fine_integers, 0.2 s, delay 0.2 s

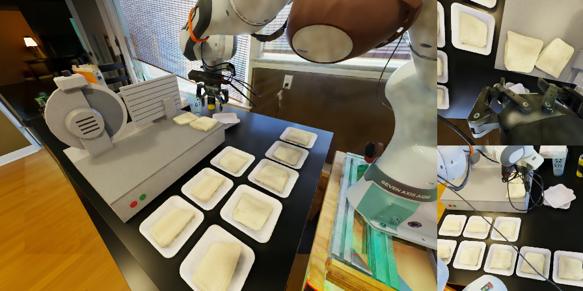R 654 -46 169, 9 5 -100, 97 22 10, 88. Camera 198 494 473, 50 -63 -59, -80 -60 -4
65442,-4606,16860,19345,24219,1416,8820

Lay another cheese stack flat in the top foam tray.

65098,-1816,17251,20430,23763,247,8819
